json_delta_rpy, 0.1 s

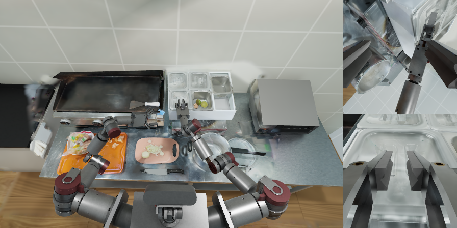R 736 -62 299, 94 6 -35, 6 -100 0, 19. L 549 96 348, 43 -71 -56, 64 -20 74, 69. Camera -109 -4 1399, 55 1 -83, 3 -100 1

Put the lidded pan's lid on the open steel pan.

{"right": {"position": {"x": 0.1, "y": -0.8, "z": -1.4}, "grip": 0.22}}
